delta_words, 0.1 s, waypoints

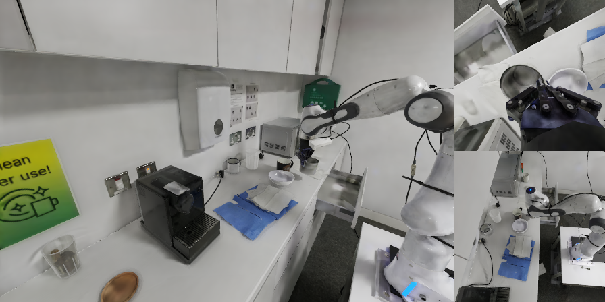R 453 460 975, 3 100 3, -90 4 -44, 4. Camera 590, 0 36 93, 100 1 0

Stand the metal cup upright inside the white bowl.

R left 50 up 10 near 20 tipright 2 close 4
